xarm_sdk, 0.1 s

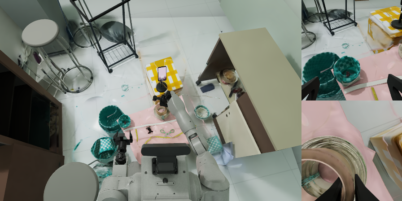R 651 -48 91, 4 29 -95, 98 -17 -1, 17. L 372 252 242, 93 0 -36, -1 -100 -3, 89. Camera 54 50 1511, 41 0 -91, -3 -100 -1
right.set_servo_cartesian([650.6, -47.9, 91.2, -179.5, -17.3, 79.8])
right.set_gripper_position(164)
left.set_servo_cartesian([371.9, 251.8, 242.2, -174.8, -68.9, -5.6])
left.set_gripper_position(843)

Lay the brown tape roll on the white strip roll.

right.set_servo_cartesian([651.8, -49.6, 84.7, -180.1, -17.6, 80.0])
right.set_gripper_position(0)
left.set_servo_cartesian([371.8, 251.6, 242.1, -175.0, -68.9, -5.4])
left.set_gripper_position(835)
